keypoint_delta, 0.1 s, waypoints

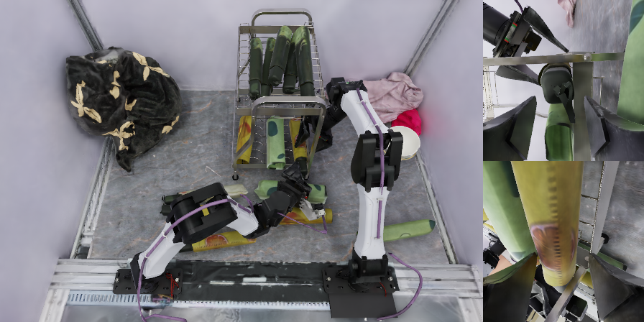R 196 861 570, -54 84 -4, 84 54 -9, 59. L 158 866 477, 63 9 77, -1 99 -12, 54. Camera 962, -2 86 51, 100 2 0

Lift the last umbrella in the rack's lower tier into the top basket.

R488505499496497506503503512 L516500510498506501497497503
